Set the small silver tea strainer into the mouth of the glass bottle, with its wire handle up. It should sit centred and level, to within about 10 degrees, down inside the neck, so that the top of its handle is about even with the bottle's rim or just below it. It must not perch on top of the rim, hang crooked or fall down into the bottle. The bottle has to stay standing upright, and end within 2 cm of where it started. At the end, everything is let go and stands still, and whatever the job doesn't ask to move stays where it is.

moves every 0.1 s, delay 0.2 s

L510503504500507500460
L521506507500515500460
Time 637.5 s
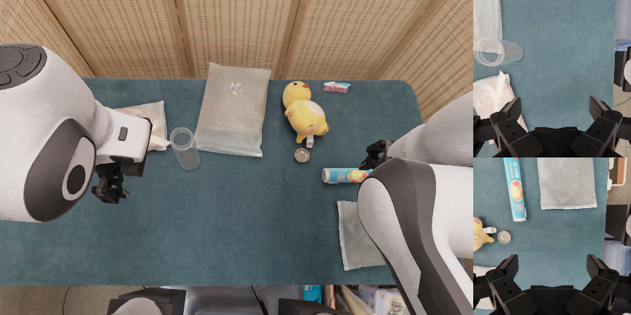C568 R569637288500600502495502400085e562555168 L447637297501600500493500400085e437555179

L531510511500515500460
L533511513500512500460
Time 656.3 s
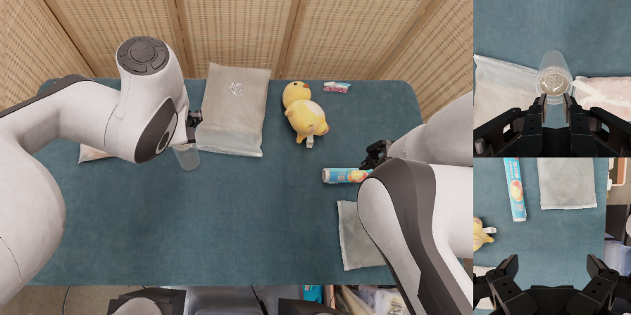C568 R569637288500600502495502400085e562555168 L466654333497599515402499482024e439546218

L501482499500500499540
L501492499500500500540
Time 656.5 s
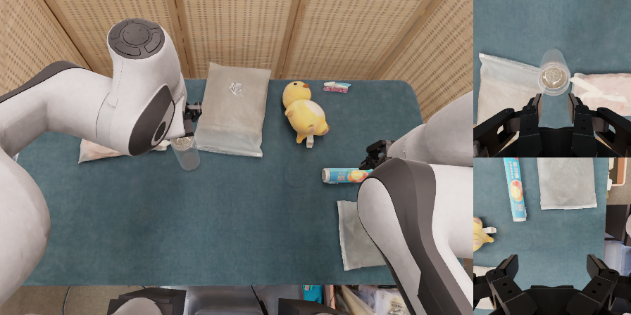C568 R569637288500600502495502400085e562555168 L466648333497599515401500483042e438546215

L501497499500500500534
L501501499500500500525
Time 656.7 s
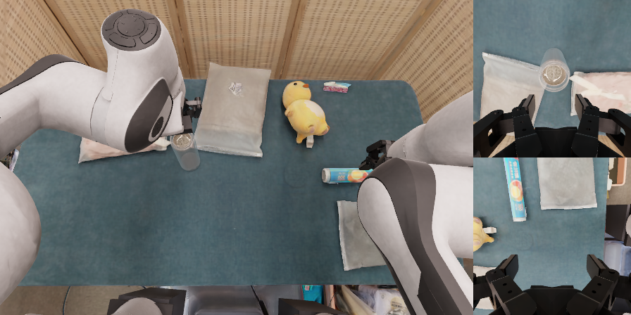C568 R569637288500600502495502400085e562555168 L466646333497599515402500483059e438546214

L501501499500500500516
L501500500500500500508
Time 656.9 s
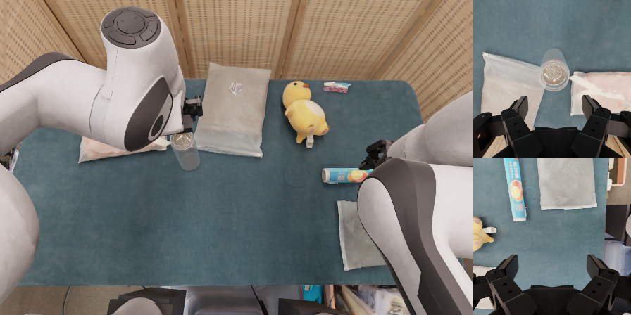C568 R569637288500600502495502400085e562555168 L467646333497599515402500483077e438546214

hold
hold
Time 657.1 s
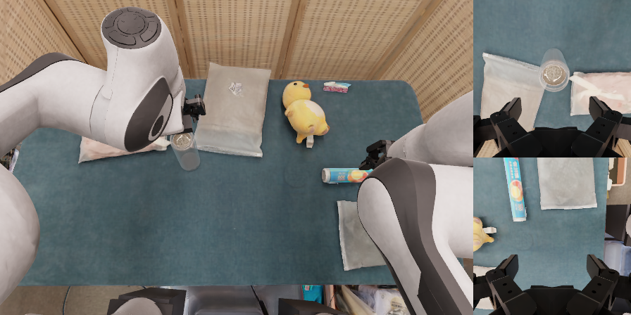C568 R569637288500600502495502400085e562555168 L467646333497599515402500483084e438546214

hold
hold
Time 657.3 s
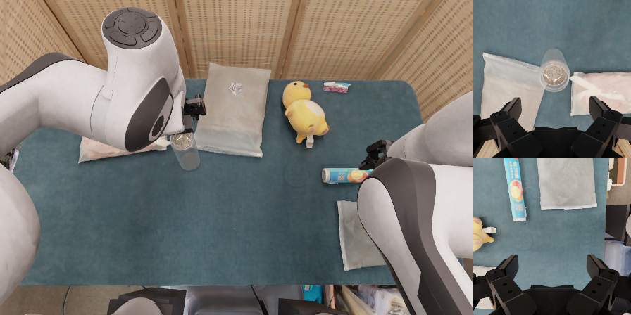C568 R569637288500600502495502400085e562555168 L467646333497599515402500483084e438546214

hold
hold
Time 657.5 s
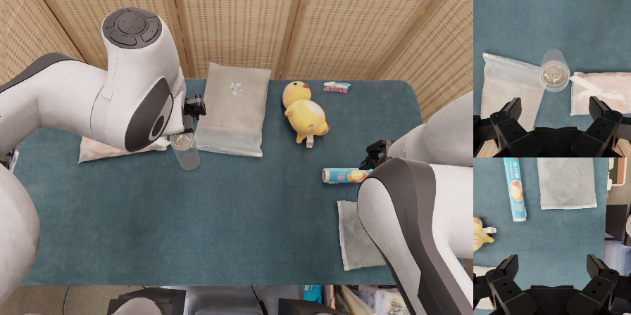C568 R569637288500600502495502400085e562555168 L467646333497599515402500483084e438546214

hold
hold
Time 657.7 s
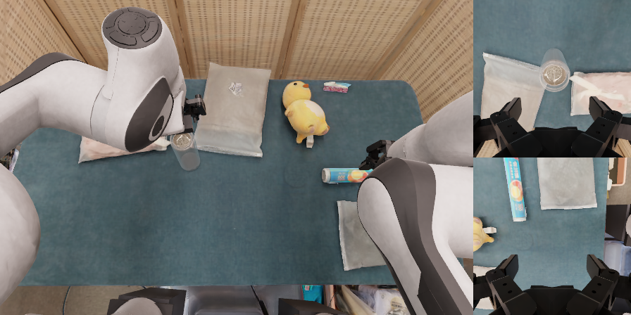C568 R569637288500600502495502400085e562555168 L467646333497599515402500483084e438546214

hold
hold
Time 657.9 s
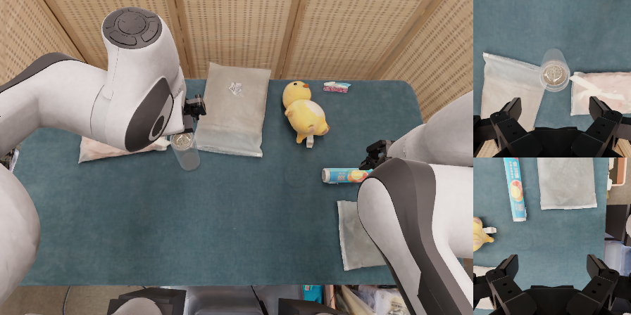C568 R569637288500600502495502400085e562555168 L467646333497599515402500483084e438546214

hold
hold
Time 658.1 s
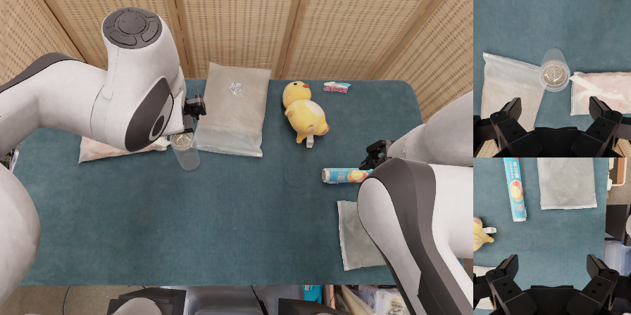C568 R569637288500600502495502400085e562555168 L467646333497599515402500483084e438546214

hold
hold
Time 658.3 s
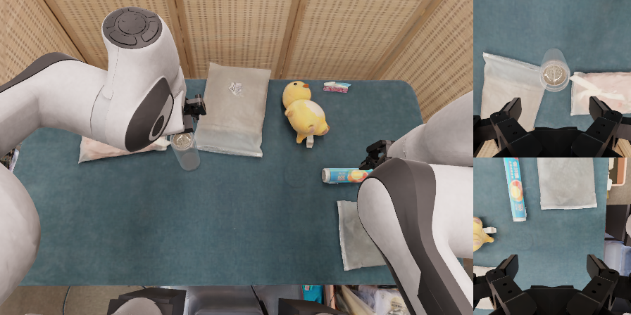C568 R569637288500600502495502400085e562555168 L467646333497599515402500483084e438546214

done
